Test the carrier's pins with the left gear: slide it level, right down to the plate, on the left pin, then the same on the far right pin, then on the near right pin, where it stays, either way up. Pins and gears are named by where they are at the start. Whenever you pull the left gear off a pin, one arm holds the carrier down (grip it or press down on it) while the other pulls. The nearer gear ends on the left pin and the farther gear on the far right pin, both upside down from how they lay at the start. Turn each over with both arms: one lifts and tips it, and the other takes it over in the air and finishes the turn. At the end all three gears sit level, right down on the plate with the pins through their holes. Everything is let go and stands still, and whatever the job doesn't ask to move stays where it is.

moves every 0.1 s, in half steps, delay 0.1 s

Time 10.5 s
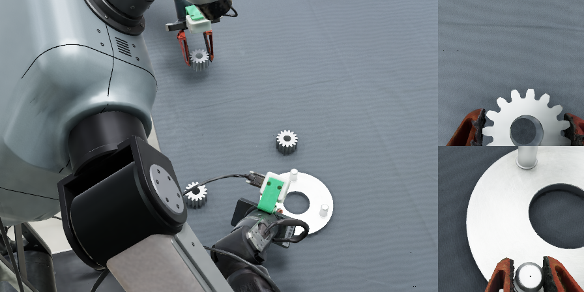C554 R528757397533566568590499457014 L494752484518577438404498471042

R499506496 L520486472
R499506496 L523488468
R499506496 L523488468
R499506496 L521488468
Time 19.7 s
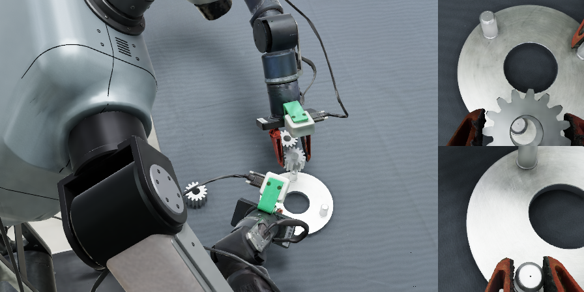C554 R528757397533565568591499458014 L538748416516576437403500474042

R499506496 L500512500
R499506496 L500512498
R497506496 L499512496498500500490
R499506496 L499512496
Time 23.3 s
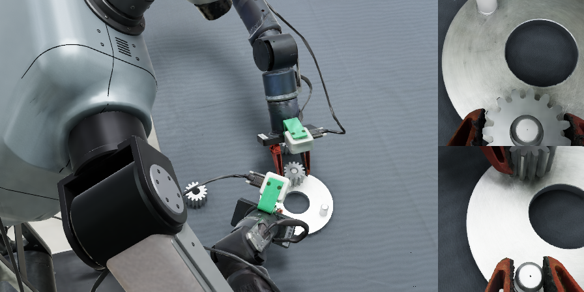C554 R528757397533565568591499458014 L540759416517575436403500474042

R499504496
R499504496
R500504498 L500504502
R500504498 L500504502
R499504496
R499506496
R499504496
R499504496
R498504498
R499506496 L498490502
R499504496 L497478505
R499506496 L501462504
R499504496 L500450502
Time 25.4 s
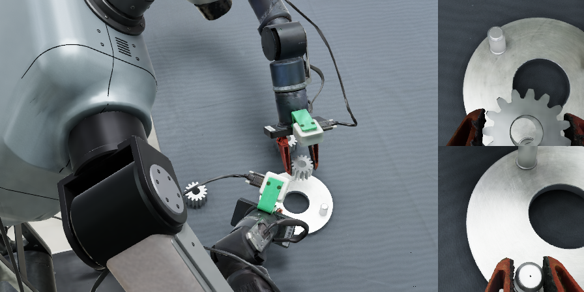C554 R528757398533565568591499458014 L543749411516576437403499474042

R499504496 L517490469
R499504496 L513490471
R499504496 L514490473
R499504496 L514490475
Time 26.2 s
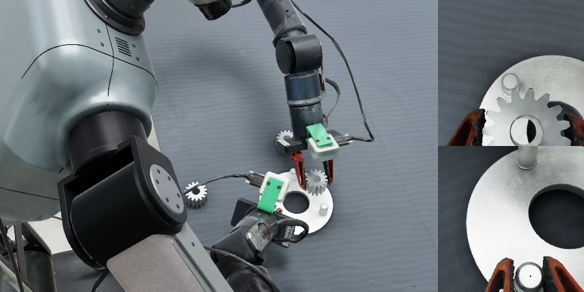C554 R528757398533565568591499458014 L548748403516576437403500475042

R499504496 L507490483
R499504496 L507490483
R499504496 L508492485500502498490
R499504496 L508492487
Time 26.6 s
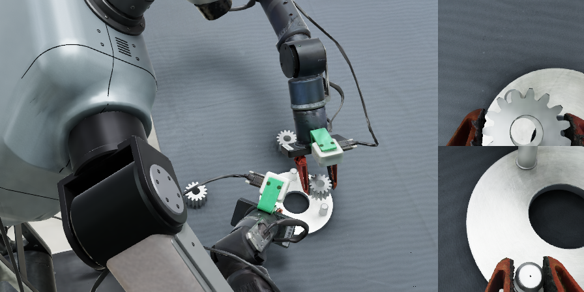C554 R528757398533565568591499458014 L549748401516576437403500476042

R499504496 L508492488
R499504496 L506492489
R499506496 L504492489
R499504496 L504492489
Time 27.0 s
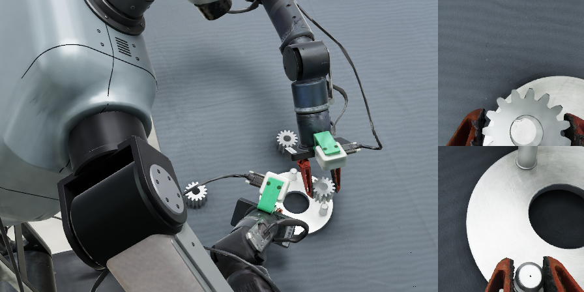C554 R528757398533565568591499458014 L551748399516576437403500476042

R499504496 L506492489
R499504496 L504492489
R499504496 L503496491
R499504496 L501500494
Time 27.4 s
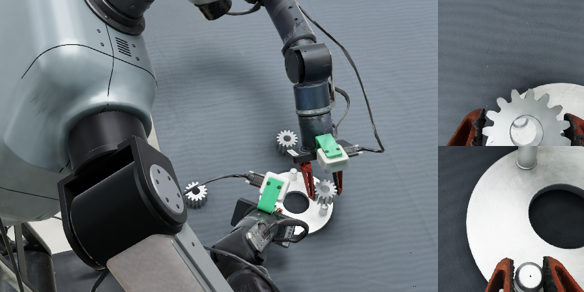C554 R528757398533565568591499458014 L551748398516576437403500476042

R499504496 L501502494
R499504496 L499504492
R499504496 L497504492
R499504496 L497504492
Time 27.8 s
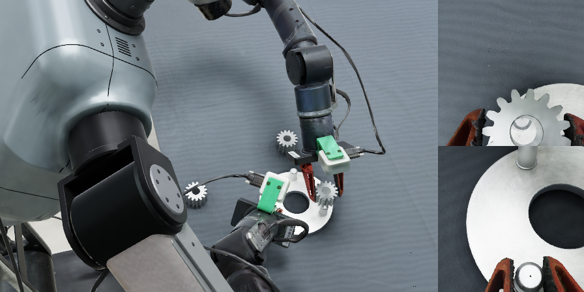C554 R528757398533565568591499458014 L551749398516576437403500476042

R499504496 L499500492
R499504496 L499498492
R499504496 L499496494
R499504496 L499496494
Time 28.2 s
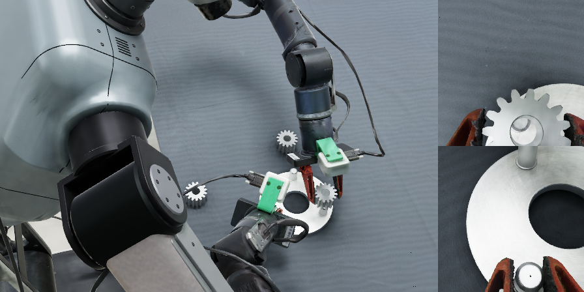C554 R528757398533565568591499458014 L551750397516576437403500475042

R499504496 L499496496
R499504496 L497496496
R499504496 L498498498
R499504496
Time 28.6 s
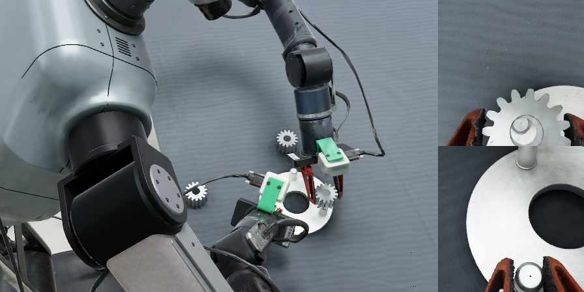C554 R528757398533565568591499458014 L551749397516576436403500476042

R499506496
R499504496
R499504496 L500502500
R499504496 L500506500
R499504496 L500508500
R499506496 L502506502
R499504496 L504508501
R499504496 L504508501
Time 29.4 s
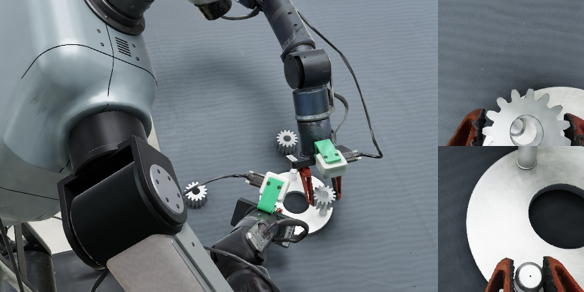C554 R528757398533565568591499458014 L551750397516575436403500476042

R499504496 L502510500
R499504496 L502506500
R499504496 L502506498
R499504496 L502506498
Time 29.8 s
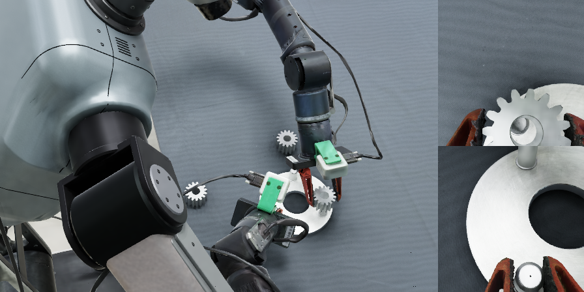C554 R528757398533565568591499458014 L551751397516576436403500476042

R499504496 L502508498
R499504496 L504508497
R499504496 L504506497
R499504496 L501506496
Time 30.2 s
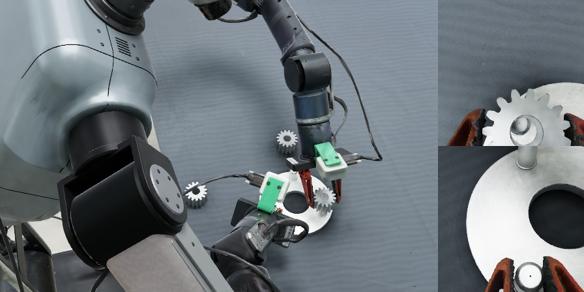C554 R528757398533565568591499458014 L551753397516576436403500476042

R499504496 L502506498
R499504496 L502506498
R499504496 L502508498
R499504496 L504510497
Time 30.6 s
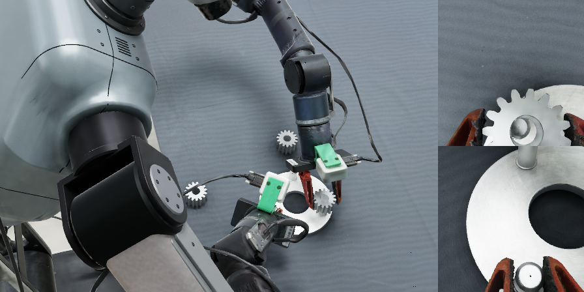C554 R528757398533565568591499458014 L551753396516575436403501476042

R499504496 L504512499
R499504496 L502512500
R499504496 L500510500
R499504496 L500510500
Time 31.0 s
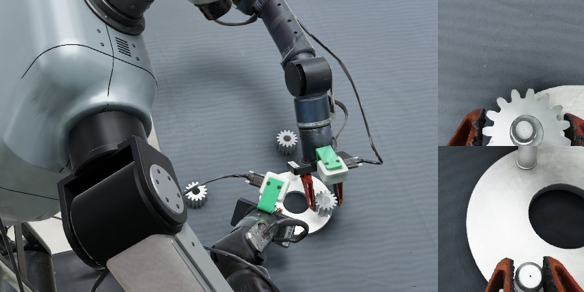C554 R528757398533565568591499458014 L552755396516575436403501476042

R499504496 L500512500
R499504496 L500512500
R499504496 L500510498
R499504496 L500508500
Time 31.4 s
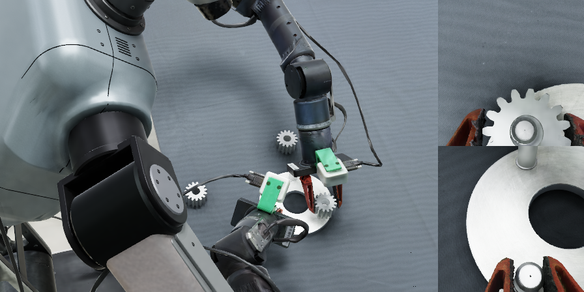C554 R528757398533565568591499458014 L552756396516575436403500476042

R499504496 L500508500
R499504496 L500510500
R499504496 L502512500
R499504496 L502512500
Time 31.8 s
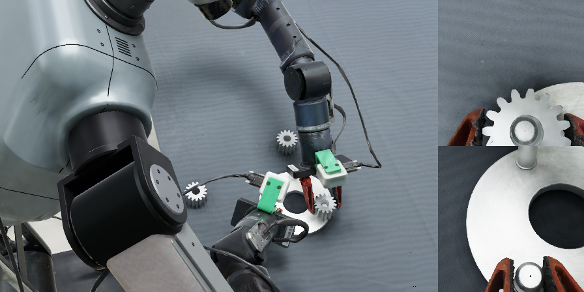C554 R528757398533565568591499458014 L552757396516575436403501476042

R499504496 L500510500
R499504496 L500506500
R499504496 L500508500
R499504496 L500510500
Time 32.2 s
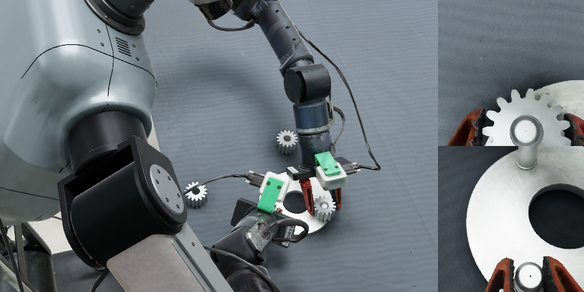C554 R528757398533565568591499458014 L552759396516575436403501476042

R499504496 L500510500
R499504496 L500508500
R499504496 L500504500
R499504496 L500502500
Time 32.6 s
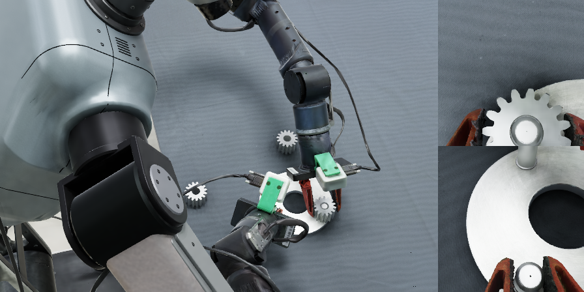C554 R528757398533565568591499458014 L552759396516575436403501476042

R499504496 L500500502
R499504496 L502500502
R499504496
R499504496
R499504496
R499504496
R499504496
R499504496
R499504496
R499504496 L498490502
R499504496 L499478504
R499504496 L501468504
R499504496 L500462502
R499504496 L502466502
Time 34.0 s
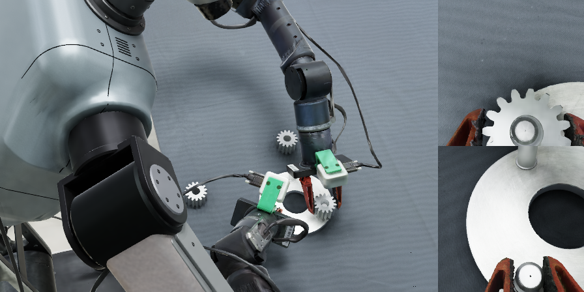C554 R528757398533565568591499458014 L552755396516576437403500476042

R501504496 L502466502
R501504496 L502464502
R501504496 L502472502
R501504496 L502476502
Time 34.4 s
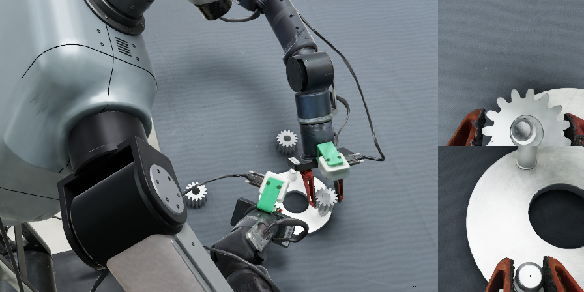C554 R528757398533565568591499458014 L552750396516576437403500476042

R499504496 L500478502
R501502496498502500514 L498478500
R503498495498502500514 L496482501
R502488488500500500512 L484488501498506498490
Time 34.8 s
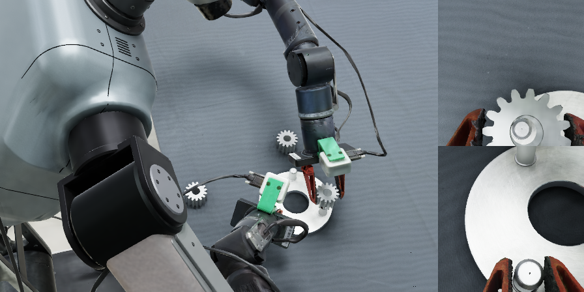C554 R528759396533568566590499456026 L551748396515576437403500477042

R498470488 L474492502498508498490
R499464484 L470496501498508498490
R498462486 L466498502498510500490
R498462486 L466498502500510500490
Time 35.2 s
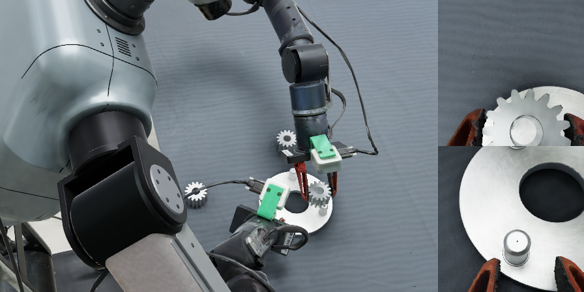C554 R527757392532568566590499457028 L547747397512575435402501482042

R500462486 L465498500500508500490
R500460486 L467498499498508498490
R500462488 L467498499498510498490
R499468492504496497530 L468500501498508500490
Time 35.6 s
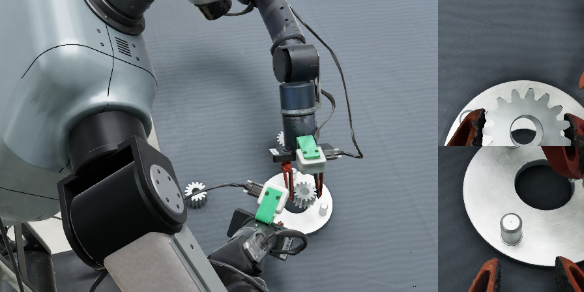C554 R526753388532568566590499457028 L540747397508575435401500488042

R495474495502492498530 L468498501500508500490
R495474497501490496518 L466498502500510500490
R498472498503490495500 L465498500498510500490
R496474501503490495500 L465498500498510500490
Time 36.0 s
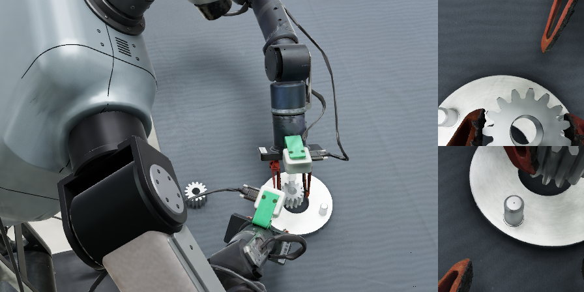C554 R524752385529570565592499461057 L535747397505576435400500494042

R496474501503490495500 L464498500498510500490
R496474501503490495500 L464498500498510500490
R498474502504492497500 L472498501498506500490
R490476510499484496500 L484502499
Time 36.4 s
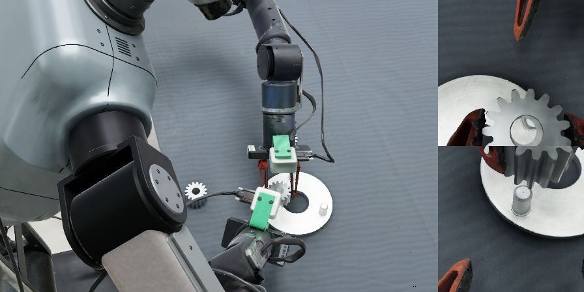C554 R522751383525572565594498466057 L529747397501575434400500499042

R481476517497476494500 L493506495
R477476522499474496500 L497510494
R486474523504484497500 L499508496
R488476522501484496500 L499502496
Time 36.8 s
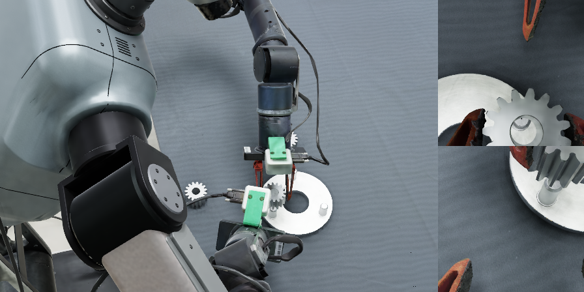C554 R518751383516576563598496480057 L528749397500576435400499499042

R478478524499478496500 L499498496
R474476529499474496500 L497496496
R484476525504482497500 L499496496
R486476527504484497500 L499496496
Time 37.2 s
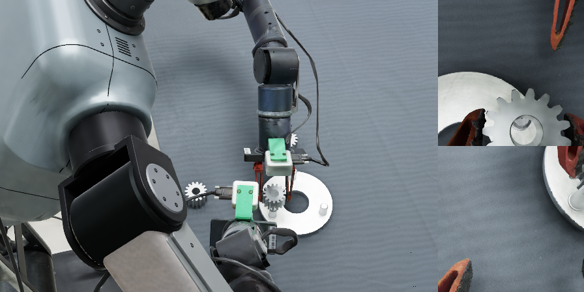C554 R513750385508579561600495492057 L528749397500575434400499499042

R480478524499478496500 L497498496
R474476529499474496500
R482476527503482495500
R484478527503482495500
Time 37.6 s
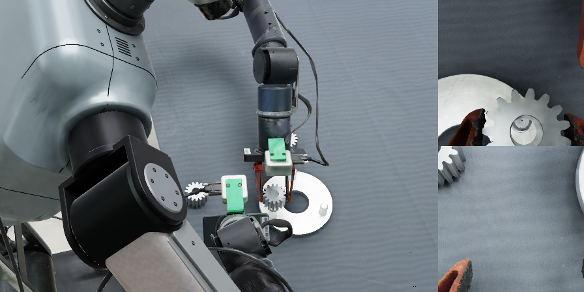C554 R509750386501582558600495506057 L528749397500575434400500499042

R478480524499476496500
R474478529500474498500
R484476527504484497500
R486478527503484495500
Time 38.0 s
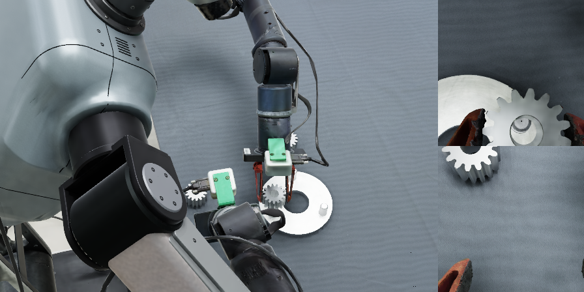C554 R504750388493585553598496519057 L528749397500575434400500499042

R482482523499478496500
R478482526500476498500
R484482527504482497500
R488484524503484495500
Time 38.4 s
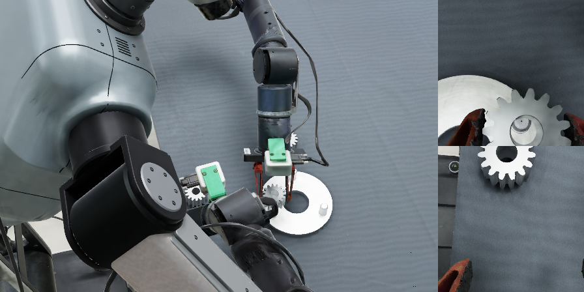C554 R500750390486587548595497532057 L528749396500575434400500499042

R487484520501484496500
R488484522502486498500
R490484522502488498500
R491484520503488495500
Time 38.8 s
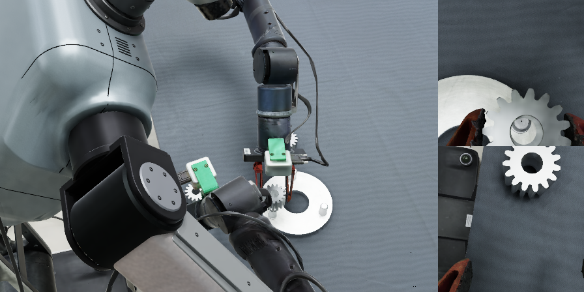C554 R497750390482589543592499540057 L528749396500575434400500499042

R491484520503488495500
R495486517504490497500
R495486519506492497500
R497486517506492497500
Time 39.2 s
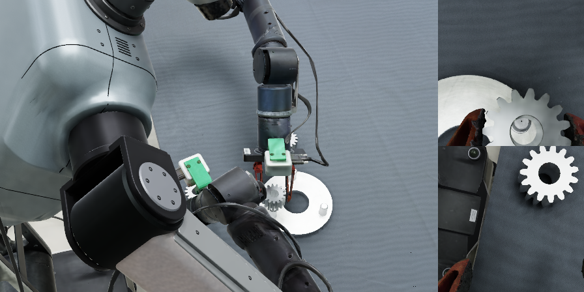C554 R495749391481590540589499546057 L528749396500575434400500499042

R495486517504492497500
R496488515504492497500
R497488517504492497500
R496488515504492497500
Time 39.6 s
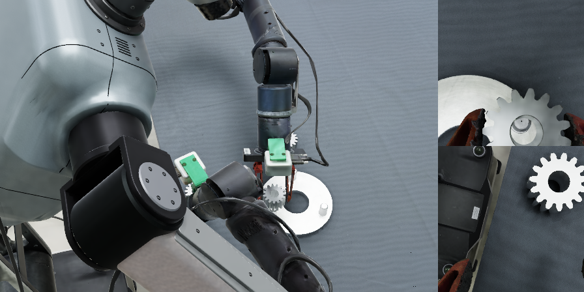C554 R493749392478590537586500550057 L528749396500575434400500499042

R497486517506492497500
R497486517504494497500
R498488514504494497500
R497488517506492497500
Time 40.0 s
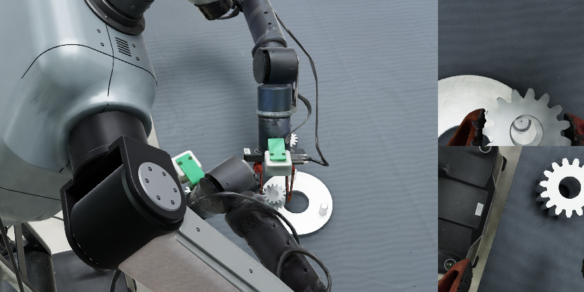C554 R492749392477591535584501554057 L528749396500575434400500499042

R496488515504492497500
R496488515504494497500
R501488516506496497500
R502488514506498497500
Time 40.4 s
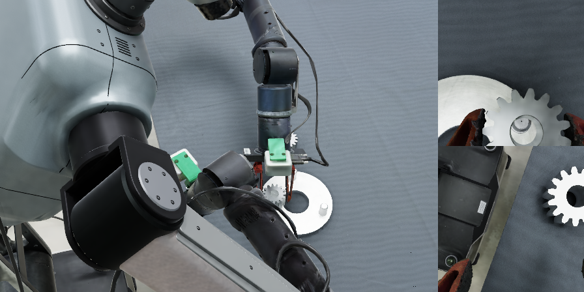C554 R491749393476591533582501557057 L528749396500575434400500499042

R504488511506498497500
R504488511506498499500
R504488511506500499500
R503492508
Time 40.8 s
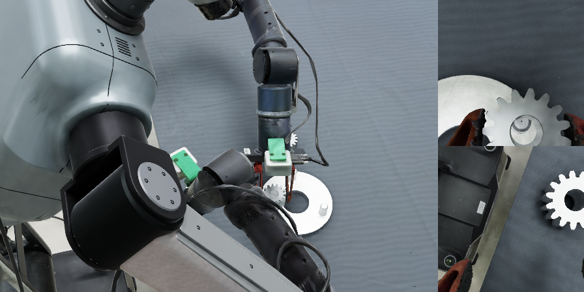C554 R491748394476591533582501557057 L528749396500575434400500499042

R501496504
R498496502
R500496502
hold
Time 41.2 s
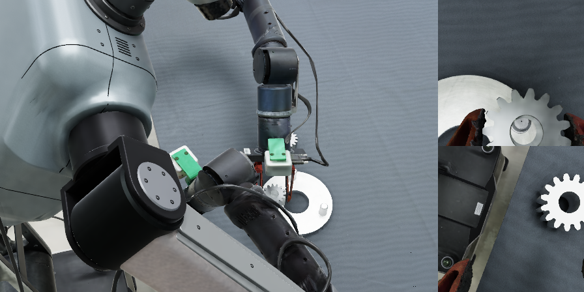C554 R491748394477591534582500557057 L528749396500575434400500499042

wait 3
L500502500
L500506498
L500508498
L502508498
L502508500
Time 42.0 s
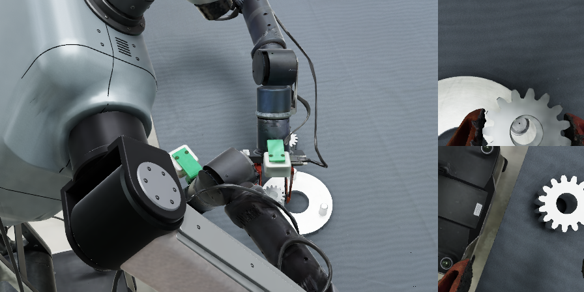C554 R491748394477591535582499557057 L527750396500575434400500500042

L502508500
L502510500
L502510498
L502508500
